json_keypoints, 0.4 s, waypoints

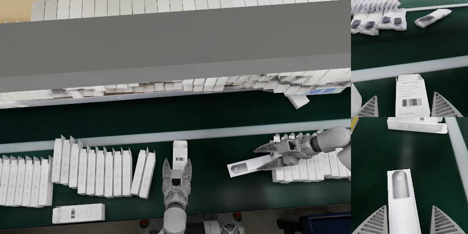R 329 -282 64, 0 63 -77, 100 2 1, 63. L 341 48 74, 78 -8 -62, -11 -99 0, 80. Camera 77 57 1313, 35 -1 -94, -7 -100 -2
{"right": {"points": [328.4, -358.2, 156.8, 287.2, -282.9, 63.4, 369.9, -281.6, 64.6]}, "left": {"points": [247.8, 58.2, 148.6, 335.7, -1.4, 73.7, 346.4, 97.8, 73.8]}}

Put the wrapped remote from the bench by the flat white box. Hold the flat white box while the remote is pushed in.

{"right": {"points": [339.5, -358.9, 155.8, 294.1, -287.2, 61.3, 377.2, -281.3, 62.5]}, "left": {"points": [248.4, 49.8, 141.9, 335.1, -11.2, 66.2, 346.8, 89.7, 66.4]}}
